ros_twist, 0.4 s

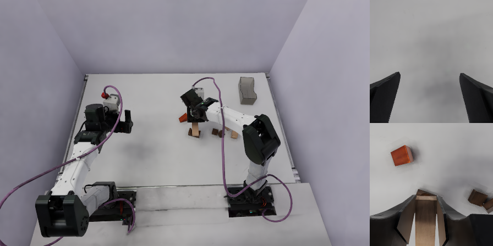R 361 -75 98, 56 0 -83, 1 -100 1, 30. L 310 263 168, 78 -25 -57, -25 -96 8, 91. Camera -166 18 952, 51 -4 -86, -4 -100 3

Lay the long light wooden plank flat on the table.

right_twist: {linear: {x: -0.016, y: 0.147, z: -0.006}, angular: {x: 0.00, y: 0.02, z: 0.68}}
right_gripper: {position: 0.017}
left_twist: {linear: {x: 0.000, y: 0.000, z: 0.000}, angular: {x: 0.00, y: 0.00, z: 0.00}}
left_gripper: {position: 0.091}
